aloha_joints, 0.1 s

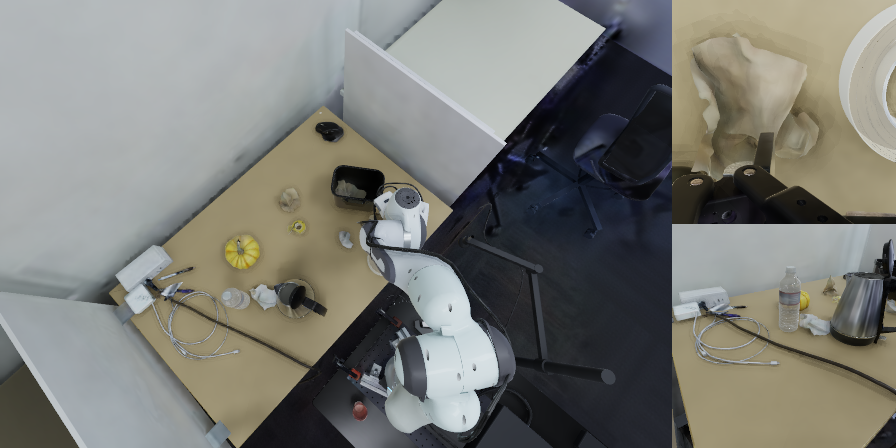R joints -8 2 -35 -137 4 139 -75, 365 -332 98, 0 1 -100, -49 87 1, 84. Camera 273 49 1300, 21 -22 -95, -75 -66 -1
[-0.136, 0.038, -0.605, -2.395, 0.078, 2.427, -1.315, 0.96]

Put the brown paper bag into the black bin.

[-0.154, 0.118, -0.605, -2.297, 0.128, 2.399, -1.393, 0.96]
